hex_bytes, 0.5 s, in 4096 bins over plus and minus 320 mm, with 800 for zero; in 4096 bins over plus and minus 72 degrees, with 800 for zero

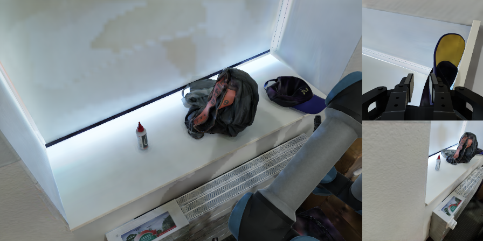R 560 897 821, 12 -36 93, 25 91 32, 22. Camera 933, -1 73 68, 100 1 0

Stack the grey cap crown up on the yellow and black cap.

825753833800800800BEE
